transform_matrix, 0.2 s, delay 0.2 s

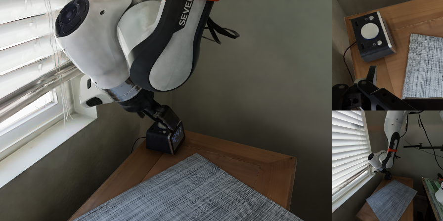R 489 -232 151, -16 -58 -80, -94 33 -5, 87. Camera 255 336 513, 31 -82 -48, -94 -35 0
matrix: -0.294 -0.942 -0.160 0.489 -0.743 0.331 -0.583 -0.232 0.602 -0.053 -0.797 0.151; gripper: 0.087

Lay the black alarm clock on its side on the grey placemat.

matrix: -0.076 -0.990 -0.120 0.515 -0.738 0.137 -0.660 -0.271 0.670 0.039 -0.741 0.114
